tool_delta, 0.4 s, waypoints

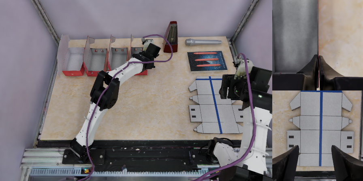R 377 736 401, 1 70 71, 100 -1 0, 59. L 32 908 684, 2 69 72, 100 -1 -2, 2. Camera 969, -3 87 49, 100 4 0

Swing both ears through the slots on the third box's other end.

R500500500500500500499 L497500503500499501498
